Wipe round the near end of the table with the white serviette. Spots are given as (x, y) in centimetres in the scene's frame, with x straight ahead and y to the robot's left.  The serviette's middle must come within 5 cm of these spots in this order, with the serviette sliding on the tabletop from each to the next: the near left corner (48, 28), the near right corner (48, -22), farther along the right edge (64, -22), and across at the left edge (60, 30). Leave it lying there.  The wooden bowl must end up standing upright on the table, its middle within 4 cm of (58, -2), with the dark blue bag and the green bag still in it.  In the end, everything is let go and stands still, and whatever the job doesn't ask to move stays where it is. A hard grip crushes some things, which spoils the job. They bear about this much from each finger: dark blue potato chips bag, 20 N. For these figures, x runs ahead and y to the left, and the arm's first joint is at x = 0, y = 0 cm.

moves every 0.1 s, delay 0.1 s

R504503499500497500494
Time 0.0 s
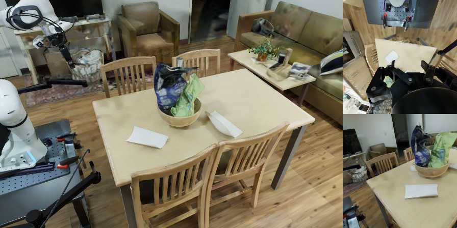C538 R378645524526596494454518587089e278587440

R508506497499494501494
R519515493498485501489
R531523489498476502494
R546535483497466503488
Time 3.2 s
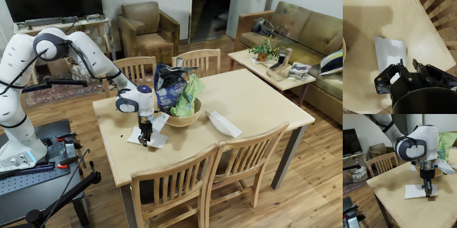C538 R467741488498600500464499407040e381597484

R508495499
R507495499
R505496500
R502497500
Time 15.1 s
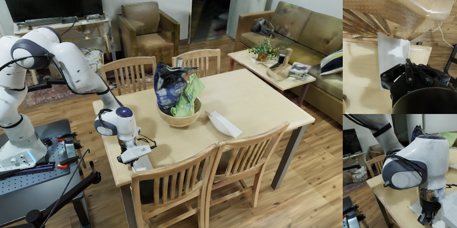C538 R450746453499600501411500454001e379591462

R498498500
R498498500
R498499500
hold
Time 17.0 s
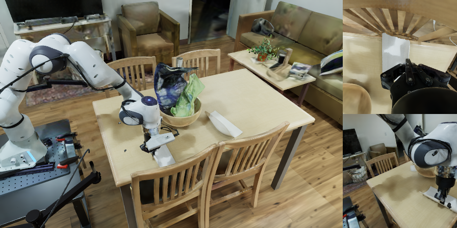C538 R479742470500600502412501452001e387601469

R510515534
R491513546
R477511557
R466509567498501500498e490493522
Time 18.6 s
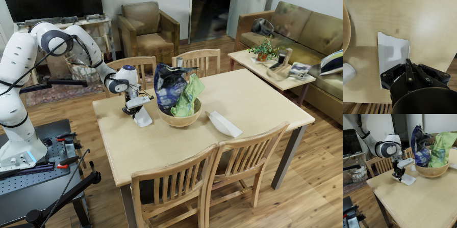C538 R437745553498600500413498450001e372598502

R466503574
R473504566
R477507559
R486510544
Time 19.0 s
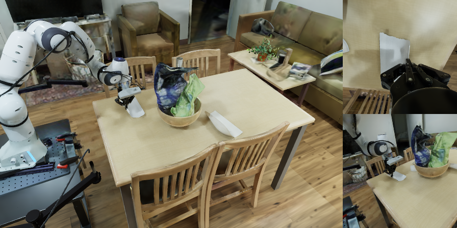C538 R424743574500600501414500449001e367599508

R494511531
R502512517
R507511508
R509511504498502499540
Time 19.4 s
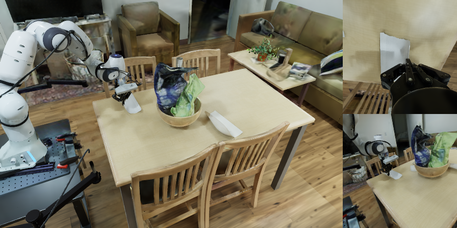C538 R420743581500600501414500449001e365600512

R509510503498502499540
R509509503498501499540
R508509503498501499536
R507509503499501500527
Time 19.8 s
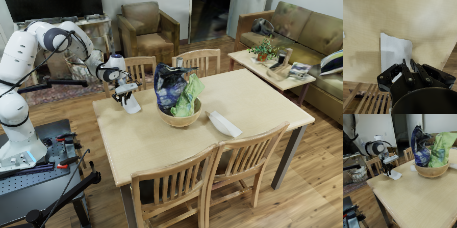C538 R421744581500600500414500449032e365601513

R505507502499501500518
R502504502500501500508
R500501502
R498498502
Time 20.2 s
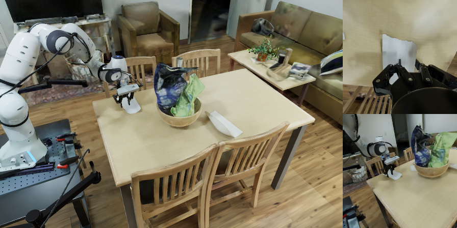C538 R423746581501600499413500450050e367604513

R498497501
R498497500
R498498498
R499498498
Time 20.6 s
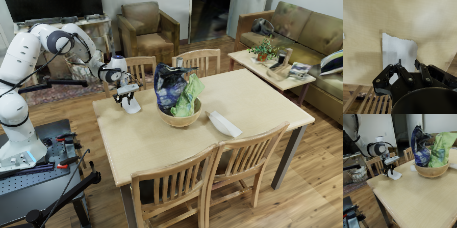C538 R423746582501600500413500450050e367604513

R499498498
R499498498
R499498498
R498498498
R498498498
R498498498
R498499498
R498499498
R498500499
R499500499
hold
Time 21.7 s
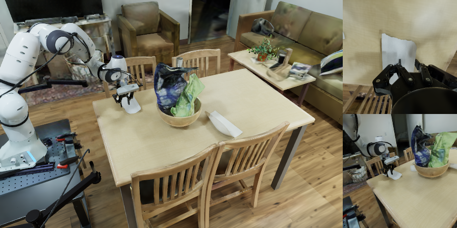C538 R422746582500600500413500450050e366603513

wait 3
R501495501
R501489501
R502474500
R501461497
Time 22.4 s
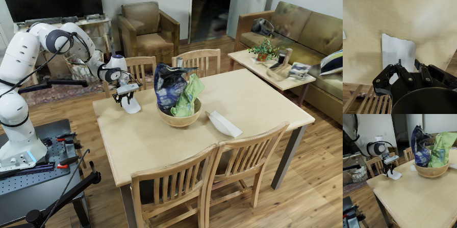C538 R423744582501600500413501450050e366601512

R504453489500498501500
R507450481500497500500
R513456468501494500500
R517464458501492499500
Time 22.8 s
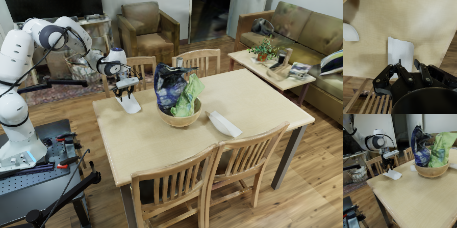C538 R426730580502600501414503450050e363595506

R524472443502489498500
R530476433502488498500
R536476427504487497500
R539475425505487496500
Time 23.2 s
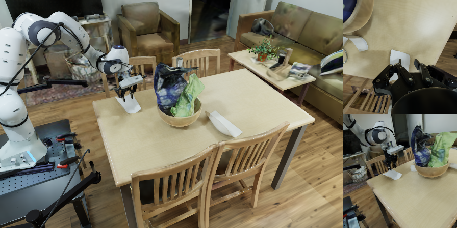C538 R435722561504600502419504442050e362587496

R541475427506487496500
R541475431506488496500
R545478441506488496500
R549481449506487496500
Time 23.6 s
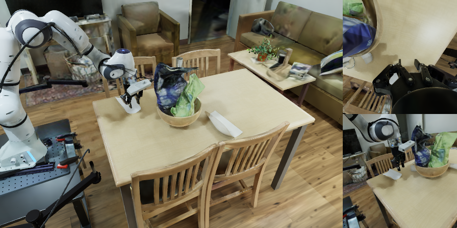C538 R449715537507600506426509434050e362583485

R557486462506487496500
R564491471507487496500
R575496484507488496500
R583502493506488497500
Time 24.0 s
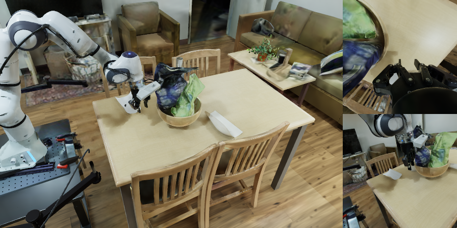C538 R465709523511599511434516427050e366583479

R580510503505489498500e555541497
R576514510505491499500e556546499
R561516513504493501500
R548515512503495501500
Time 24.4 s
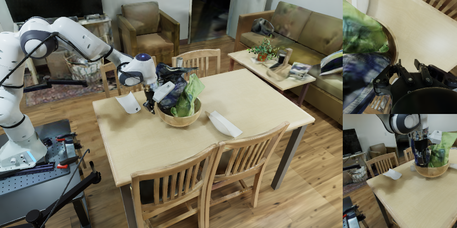C538 R483710521513598515440520423050e375589477

R533512511502496501500
R521508510501496501500
R514506508501497501500
R510505506500497501500
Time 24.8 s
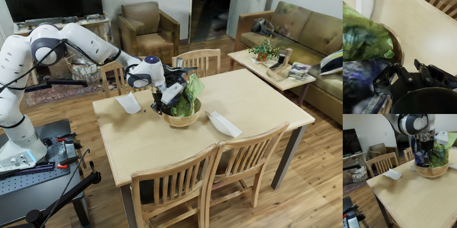C538 R489711523513598516441521422050e381594477

R509505504500497501500
R508505504500497501500
R508505503
R507504503
